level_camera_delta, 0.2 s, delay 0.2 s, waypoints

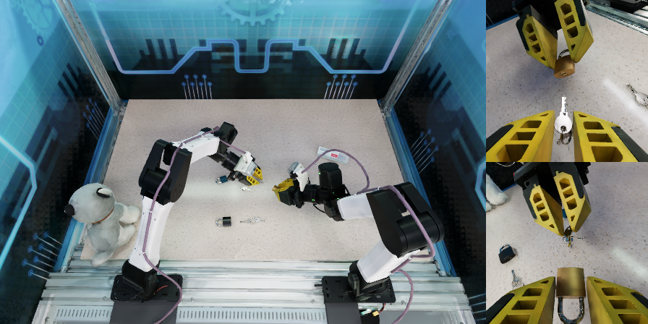R 115 862 461, -83 42 36, 50 27 82, 24. L 44 864 499, 81 46 -36, -49 19 -85, 14. Camera 938, -1 83 55, 100 1 0

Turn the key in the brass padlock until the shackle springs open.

R499500500516486491494 L507498499468491520494
